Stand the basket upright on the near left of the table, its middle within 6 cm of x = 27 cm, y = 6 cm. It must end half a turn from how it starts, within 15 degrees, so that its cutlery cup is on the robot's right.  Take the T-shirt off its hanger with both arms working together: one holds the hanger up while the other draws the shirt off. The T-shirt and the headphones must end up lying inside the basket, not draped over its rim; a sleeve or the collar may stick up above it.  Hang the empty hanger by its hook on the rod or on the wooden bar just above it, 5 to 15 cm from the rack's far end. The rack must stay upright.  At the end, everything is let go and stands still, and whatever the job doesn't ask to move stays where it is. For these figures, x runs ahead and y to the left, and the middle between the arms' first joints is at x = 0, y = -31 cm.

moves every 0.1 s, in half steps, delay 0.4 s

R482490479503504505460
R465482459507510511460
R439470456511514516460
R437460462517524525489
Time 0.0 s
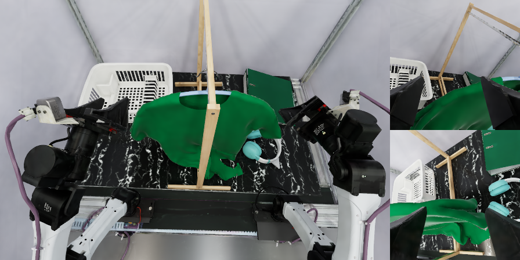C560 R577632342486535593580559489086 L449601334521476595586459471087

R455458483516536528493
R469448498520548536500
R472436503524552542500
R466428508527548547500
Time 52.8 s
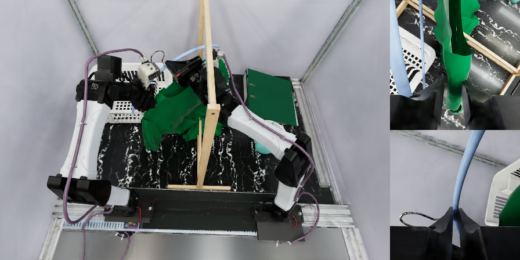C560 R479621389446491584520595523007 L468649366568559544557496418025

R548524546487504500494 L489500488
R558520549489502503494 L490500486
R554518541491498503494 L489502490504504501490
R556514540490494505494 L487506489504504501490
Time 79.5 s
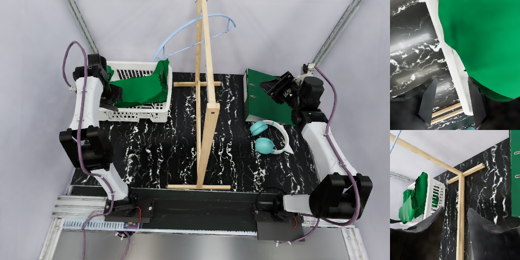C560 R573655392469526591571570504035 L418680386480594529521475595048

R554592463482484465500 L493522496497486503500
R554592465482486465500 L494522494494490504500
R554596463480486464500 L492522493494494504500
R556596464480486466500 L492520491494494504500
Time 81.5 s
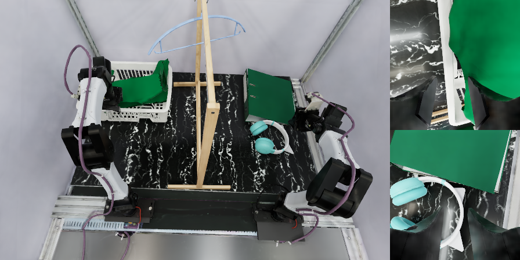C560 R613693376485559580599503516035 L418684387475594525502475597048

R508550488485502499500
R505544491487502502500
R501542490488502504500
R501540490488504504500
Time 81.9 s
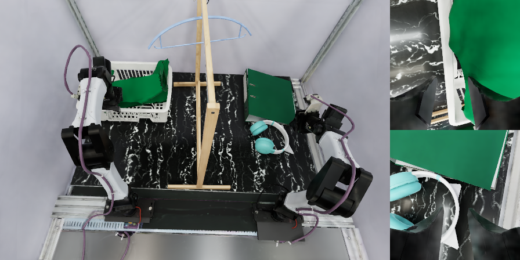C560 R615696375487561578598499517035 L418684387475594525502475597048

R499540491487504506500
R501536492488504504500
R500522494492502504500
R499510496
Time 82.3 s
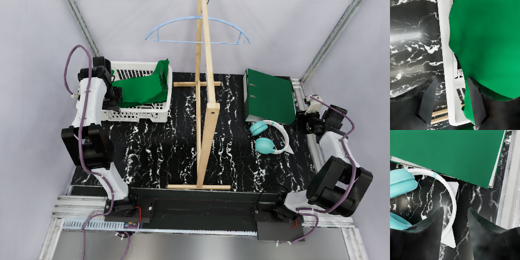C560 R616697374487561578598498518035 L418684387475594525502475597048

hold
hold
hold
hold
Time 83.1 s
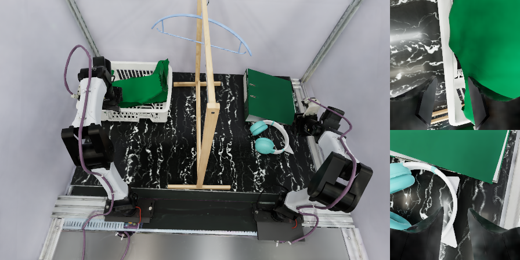C560 R617702373487565575599500517035 L418684387475594525502475597048

hold
hold
hold
hold
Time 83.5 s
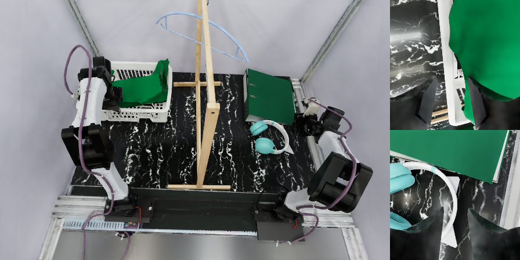C560 R617702373487565575599500517035 L418684387475594525502475597048

hold
hold
hold
hold
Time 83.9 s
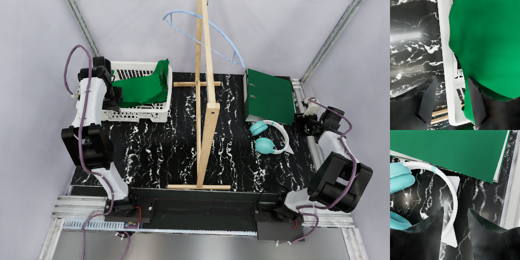C560 R616702373487565575599500517035 L418684387475594525502475597048

hold
hold
hold
hold
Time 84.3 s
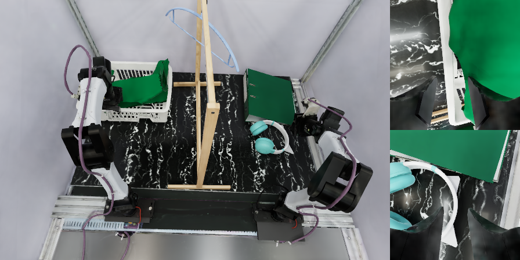C560 R616702373487565575599500517035 L418684387476594525502475597048

hold
hold
hold
hold
hold
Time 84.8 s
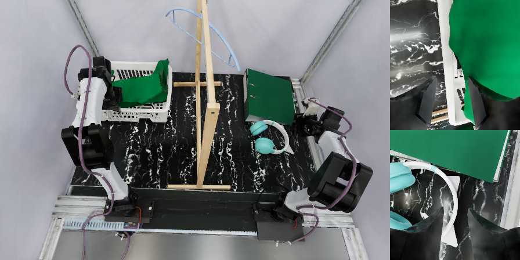C560 R616702373487565575599500517035 L418684387476594525502475597048

hold
hold
hold
hold
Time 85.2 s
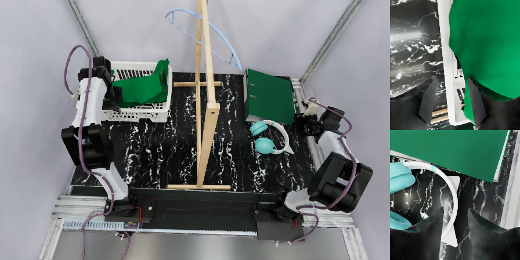C560 R616702373487565575599500517035 L418684387476594525502475597048

hold
hold
hold
hold
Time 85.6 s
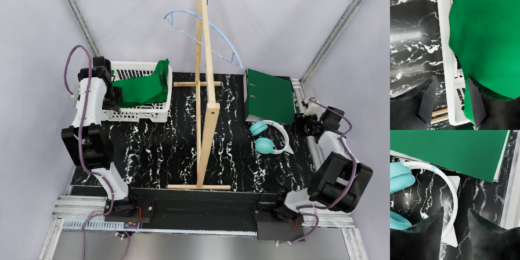C560 R616702373487565575599500517035 L418684387476594525502475597048

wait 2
R499518502488504498500 L501520503
R499538502478506497500 L501542503
R501564503461510496500 L502558507
R504580506452512492500 L501558517506498500500
R508578509455512489500 L499544529510498501500
R511570506462512487500 L499536535512498502500
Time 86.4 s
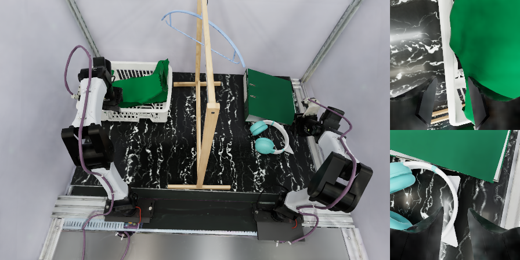C560 R616702373487566574599501516035 L418685387476594524502476597048

R514546503474510489500 L499522534512498502500
R515536505482508490500 L498524531510498501500
R514528509489506490500 L500528525506498500500
R513528513492504491500 L501530523
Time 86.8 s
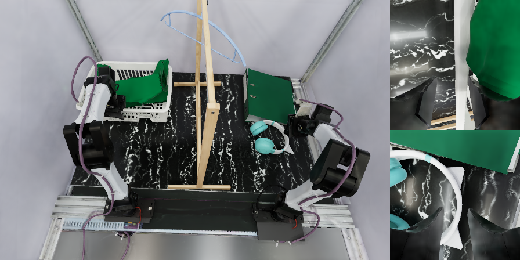C560 R615714373489579560599504513035 L418696385476595521502479598048

R509522516494502492500 L499526521
R511518518496502492500 L501522517
R510514520499502491500 L501516515
R509514522499500491500 L502512513
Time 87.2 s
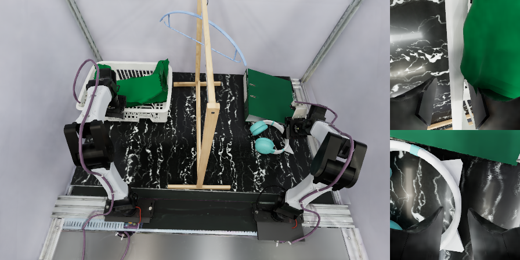C560 R615721372491585552599504510035 L418698388476594524502476597048

R511516523501500492500 L503512511
R509518522499500491500 L501512511
R511514523501500490500 L501512509
R510508520501500490500 L502508507500498500460
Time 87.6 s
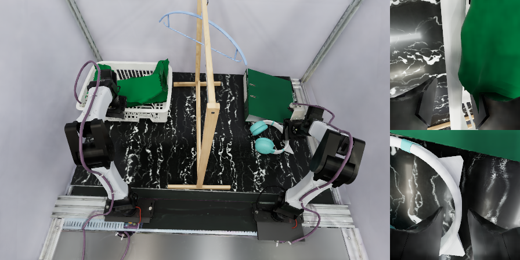C560 R615724371491587549599505509035 L418700389476594525502475597048

R509508516499500491500 L501502503500500500460
R508508513498500493500 L502498501500500500463
R509508511498500493500 L500498500500500500483
R508508513498500493500 L500498500500500500483
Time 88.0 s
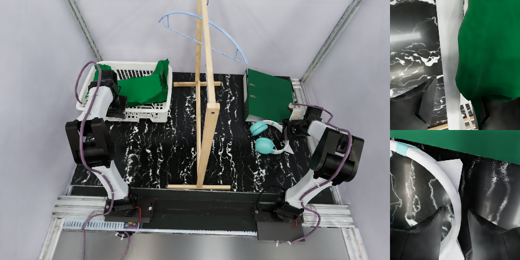C560 R615726372492587549599504510035 L418701390476594525502475597042

R507508511498500493500 L500498500500500500483
R503508505497500495465
R501508498496500499465
R498508493497500501476
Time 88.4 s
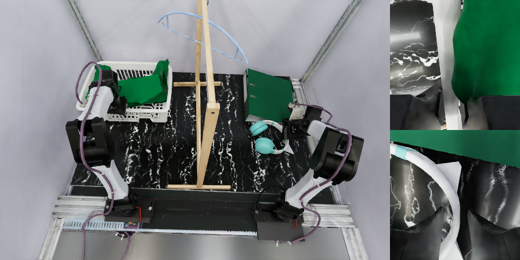C560 R616726373493587549600503509035 L418701390476594525501475597017

R496508492497500503491
R496508492497500503491
R496506492497500503491
R496506492
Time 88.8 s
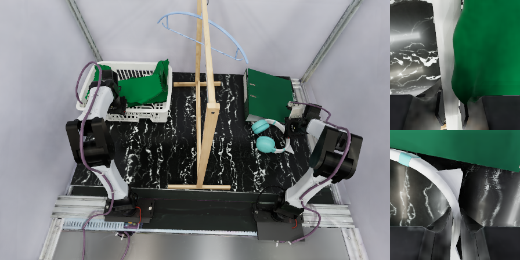C560 R617726375496587550600499510010 L418701390476594525501475597017

R496506492
R496506492
R496506492
R496506492
R496506492
R496506492
R496506492
R496506492
R496506492
R496506492
R496506492
R496482486 L501492473508502501490
R497460478 L499484447519502500490
R497434472499500502491 L508482427519518500490
R496410467 L515476423515534499490
R485384474508492496491 L517476442511550499490
R480366491517484493491 L515478461513558500490
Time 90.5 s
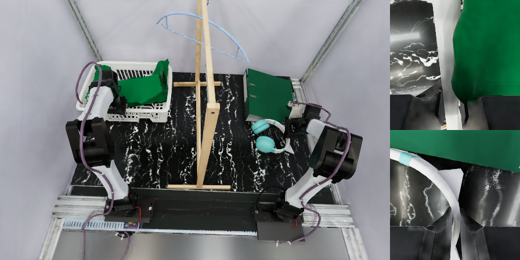C560 R617726375496587550600499510010 L418702389476593526501473596017

R461368510525472489491 L503478472513562500490
R441380520527460488491 L492478479515562501490
R438408522524462491491 L488478492515552501490
R431414523524458491491 L480480497515552501490
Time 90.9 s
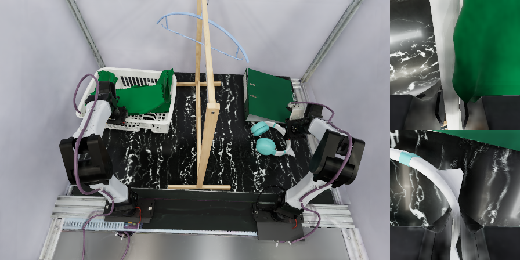C560 R615721369494589544599502510010 L421701376481593530512472595017

R432410528528458492491 L476482503515556501490
R442412529527462494491 L480480504515550501490
R432400532532458494491 L476480509515552501490
R427396535534456494491 L474480515515556501490
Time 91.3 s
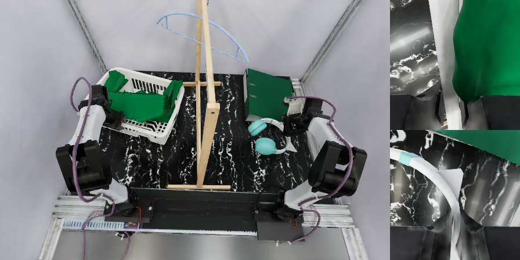C560 R608710370492587548597496524010 L420700371490594533532472591017

R437406530531462496491 L478480516515550501490
R427402528533458496491 L476480522515552499490
R425400528533456496491 L480480523513554498490
R437406525530462497491 L484480524513550498490
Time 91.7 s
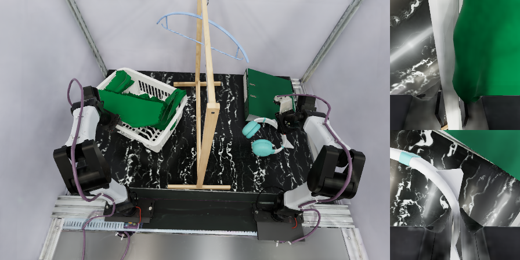C560 R599705372487586550591491540010 L417700369497594535548471583017

R427398528532458498491 L482482528513552498490
R423396527533456496491 L484482524514554496490
R434402522530460497491 L486480523513548498490
R425398522530456497491 L485482525512550496490
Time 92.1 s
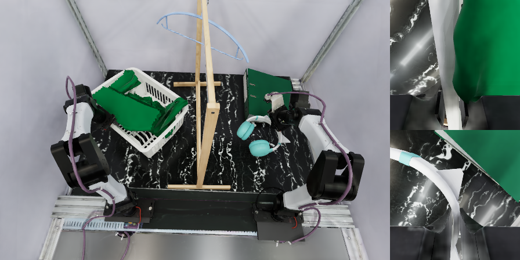C560 R590700374480583552583486555010 L413700371505594535563470572017

R424398519530454497491 L486480523512552496490
R435404518530460499491 L489480522512548496490
R424404519530456499491 L492482525513550494490
R423408516528456499491 L496482526511552493490
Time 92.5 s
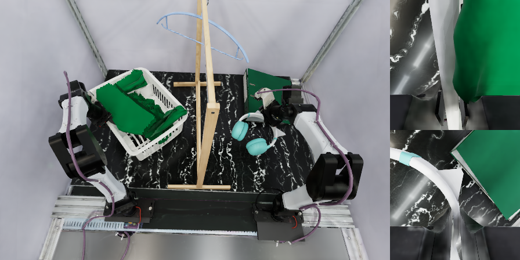C560 R581693377473581553571479567010 L409700374512593534575469558017

R434416514525462500491 L498480525511546493490
R423416516525458500491 L499482529511548493490
R422422514525456500491 L502482526509550492490
R429430512522460499491 L503482524509546492490
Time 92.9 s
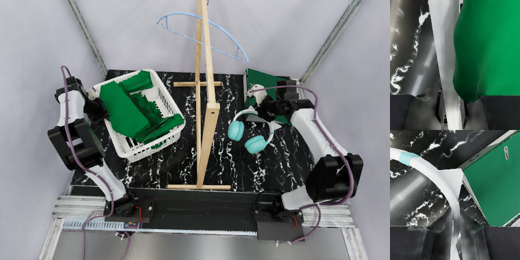C560 R572686380467578554558472577010 L407700377519593531585469543017

R420424507525458500491 L506484527509548492490
R417420504528458503491 L509484524509550492490
R423424504527462503491 L507480523510546495490
R415420501530460506491 L511482523509546499490
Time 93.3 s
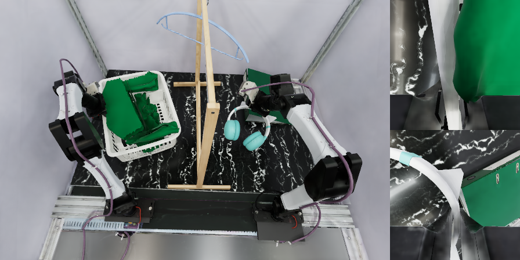C560 R562679382460575552543465583010 L405699382524593527591469526017

R411418500532460506491 L514484521509548503490
R417420498532462506491 L511484523510546508490
R408416497535460509491 L509486524509544511490
R404412498536462512491 L503490524509544516490
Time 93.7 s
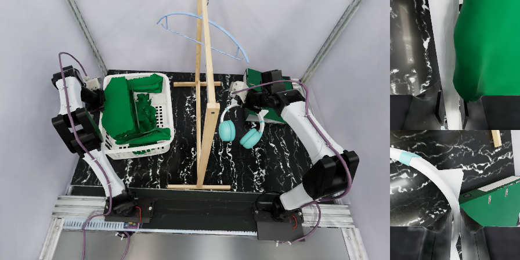C560 R552674382452572550527458587010 L403699387528593523594469510017

R406410498538464513491 L496490524508542520490
R400406496541464516491 L489492526509542522490
R398404496542464518491 L485494527510544527490
R401402494542464518491 L480496529512544527490
